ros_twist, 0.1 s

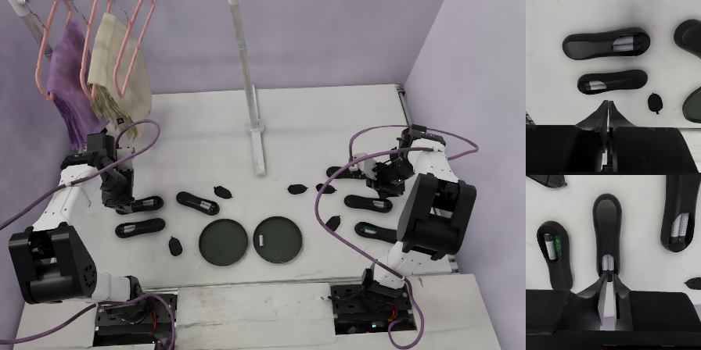R 275 -379 71, 7 32 -95, 98 -22 0, 8. L 257 333 101, 22 0 -98, 3 -100 1, 3. Camera -166 -26 967, 50 -1 -86, -5 -100 -1

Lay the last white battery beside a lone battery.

right_twist: {linear: {x: -0.054, y: 0.211, z: 0.019}, angular: {x: -0.26, y: 0.42, z: -0.79}}
right_gripper: {position: 0.022}
left_twist: {linear: {x: 0.000, y: 0.000, z: 0.000}, angular: {x: 0.00, y: 0.00, z: 0.00}}
left_gripper: {position: 0.003}
